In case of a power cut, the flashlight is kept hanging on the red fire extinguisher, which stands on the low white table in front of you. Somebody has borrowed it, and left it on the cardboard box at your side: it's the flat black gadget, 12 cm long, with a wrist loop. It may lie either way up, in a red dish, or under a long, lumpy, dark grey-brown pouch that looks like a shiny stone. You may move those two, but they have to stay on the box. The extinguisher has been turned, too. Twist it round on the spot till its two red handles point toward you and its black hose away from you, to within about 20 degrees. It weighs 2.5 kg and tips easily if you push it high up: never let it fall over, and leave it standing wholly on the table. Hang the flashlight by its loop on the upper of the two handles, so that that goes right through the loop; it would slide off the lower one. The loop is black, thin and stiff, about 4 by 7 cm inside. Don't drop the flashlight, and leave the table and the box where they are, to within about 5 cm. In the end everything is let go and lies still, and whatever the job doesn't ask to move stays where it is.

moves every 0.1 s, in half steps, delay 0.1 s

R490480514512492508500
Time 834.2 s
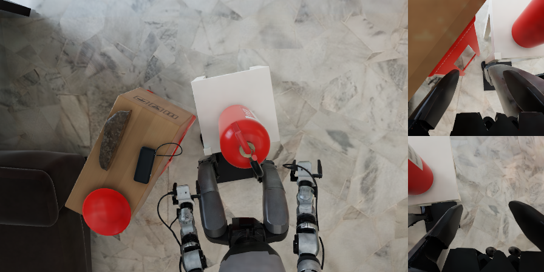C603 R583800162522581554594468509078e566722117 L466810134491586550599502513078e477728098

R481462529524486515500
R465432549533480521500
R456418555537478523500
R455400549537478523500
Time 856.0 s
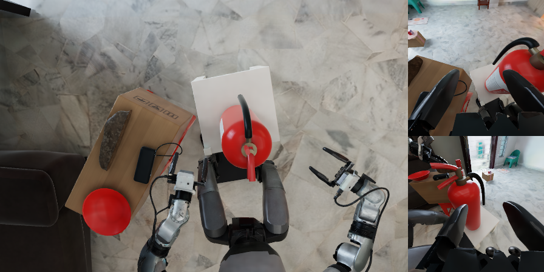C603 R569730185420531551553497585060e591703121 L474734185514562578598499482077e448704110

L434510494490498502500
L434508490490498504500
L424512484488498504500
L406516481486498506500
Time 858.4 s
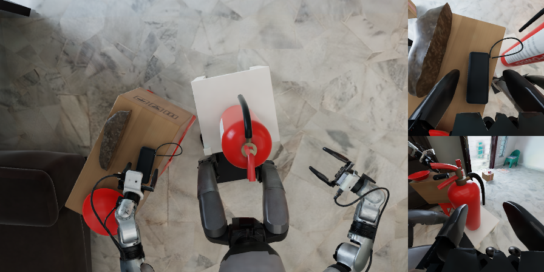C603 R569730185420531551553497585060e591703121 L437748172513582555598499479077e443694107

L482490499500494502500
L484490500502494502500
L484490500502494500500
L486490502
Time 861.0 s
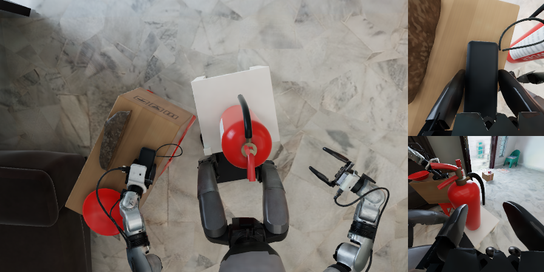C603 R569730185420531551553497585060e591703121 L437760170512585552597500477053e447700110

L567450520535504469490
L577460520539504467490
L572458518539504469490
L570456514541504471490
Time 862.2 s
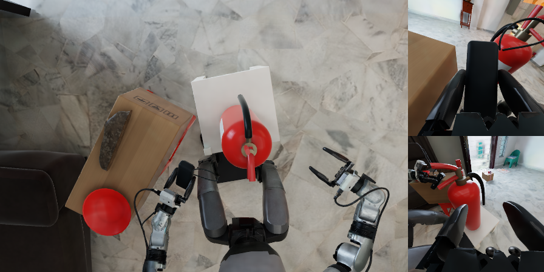C603 R569730185420531551553497585060e591703121 L474751165542529586590473465053e451713088

L560472486528496493490
L568472486528496493490
L577472480528496493490
L580470484526494495490
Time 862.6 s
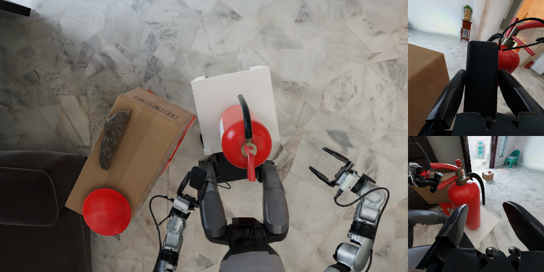C603 R569730185420531551553497585060e591703121 L484749163540516590590474465053e456717085

L580470486520492495490
L580468488518494495490
L556474490514498496490
L548476495510498496490
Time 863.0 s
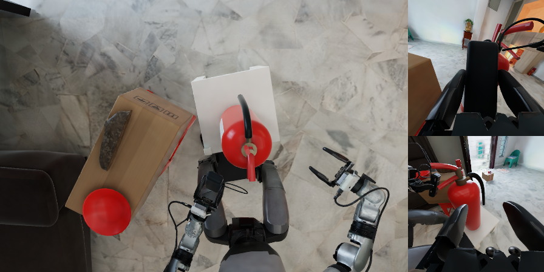C603 R569730185420531551553497585060e591703121 L497745161535505593591477467053e464722083

L544480499506496496490
L546480499504496494490
L540482497502496496490
L536482497502498494490
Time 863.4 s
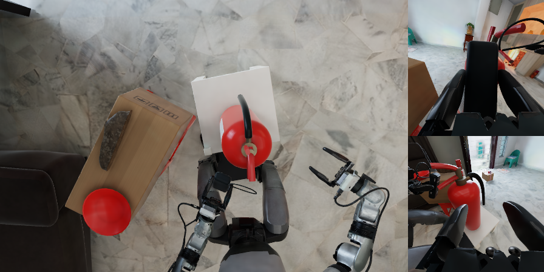C603 R569730185420531551553497585060e591703121 L502743162531503595593477470053e468724083

L532484495
L528486495502500494490
L526486497
L526484497504500496490
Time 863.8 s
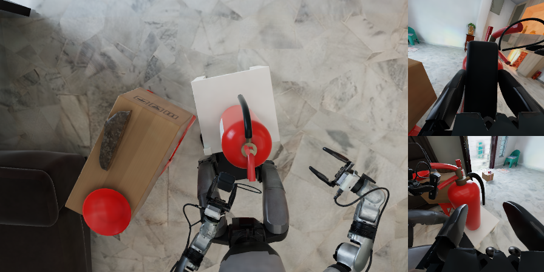C603 R569730185420531551553497585060e591703121 L505743162530504595593477472053e469725083

L524486495
L524484495504500494490
L522484495502500494490
L518486495502502494490
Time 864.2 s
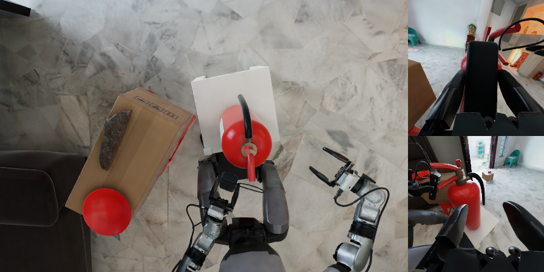C603 R569730185420531551553497585060e591703121 L507742163528503596594477473053e471726084

L514488494502502494490
L514488494502502494490
L514488494502502494490
L514488494502502494490
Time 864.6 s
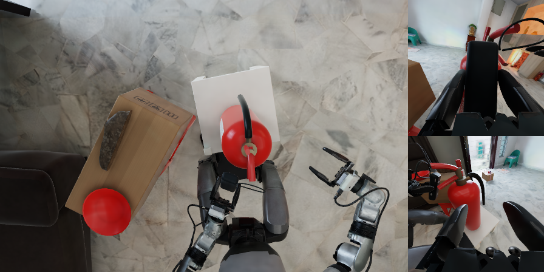C603 R569730185420531551553497585060e591703121 L507742163528503596594477474053e471726084

L512490494
L506494496
L502496498
L502496500
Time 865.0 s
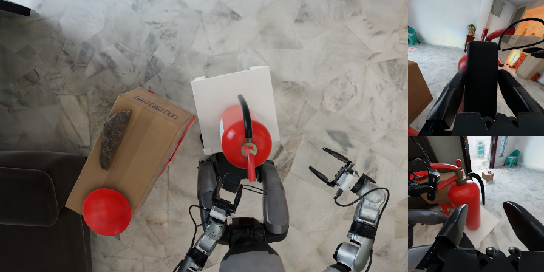C603 R569730185420531551553497585060e591703121 L509741162529502596593475473053e472726083

hold
hold
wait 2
L500498506494494498490
L498494514488488494490
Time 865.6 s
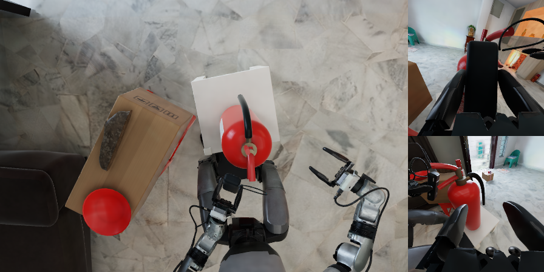C603 R569730185420531551553497585060e591703121 L509741162528502596593475473053e472726083

L501502522482488490490
L503514528480488485490
L501522528480490483490
L495528524481494481490
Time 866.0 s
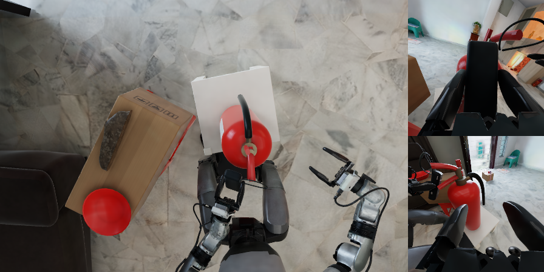C603 R569730185420531551553497585060e591703121 L510741166522508597592465482053e474727085

L491534520481496481490
L494530518485498482490
L496524514486498486490
L496520512490498488490
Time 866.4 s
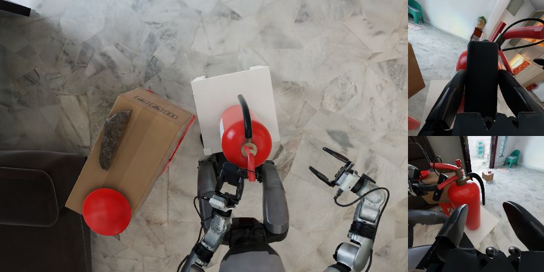C603 R569730185420531551553497585060e591703121 L509745169521516596588454488053e476728087

L498514512492500490490
L500512512494500492490
L500510510494498492490
L502512510492498492490
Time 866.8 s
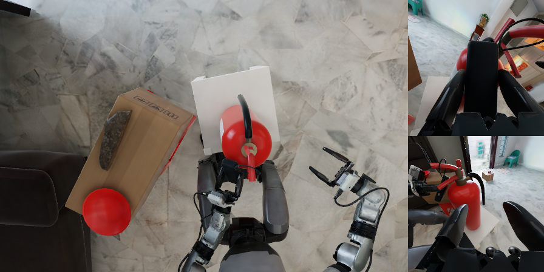C603 R569730185420531551553497585060e591703121 L509747170522517596586449490053e477728088

L500512510494500494490
L500508508
L498506504
hold
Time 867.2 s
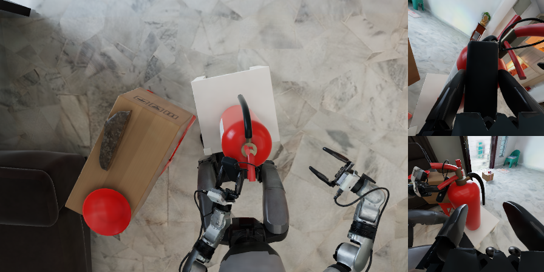C603 R569730185420531551553497585060e591703121 L510749171522519596584447492053e478728089

hold
hold
hold
hold
hold
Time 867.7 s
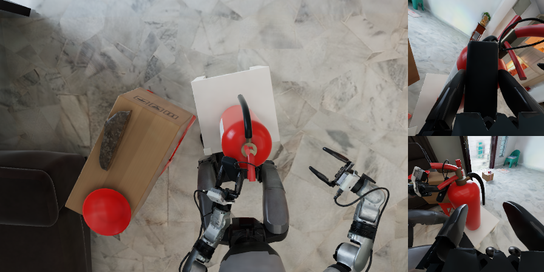C603 R569730185420531551553497585060e591703121 L509748171522519596584446492053e478728089

hold
hold
L502502500498500500522
L502502500498500500522
L500500500500500500518
